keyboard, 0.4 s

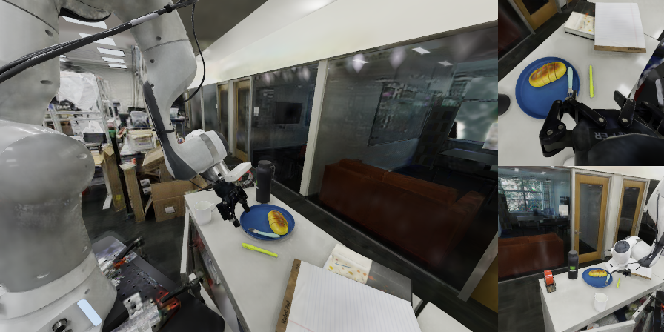R -5 393 529, 53 83 -20, -38 2 -93, 88. Camera 509, 1 34 94, 100 -3 0

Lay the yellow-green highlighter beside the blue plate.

> r1
